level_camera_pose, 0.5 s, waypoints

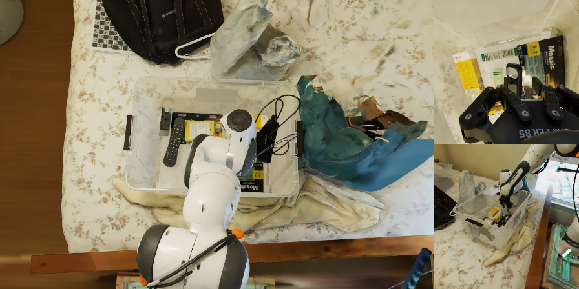R 99 1304 292, 12 99 -3, -23 0 -97, 52. Camera 1423, 0 97 24, 100 0 0
R525826323512599497477500403052

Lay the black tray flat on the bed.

R527847323512599498482500402052
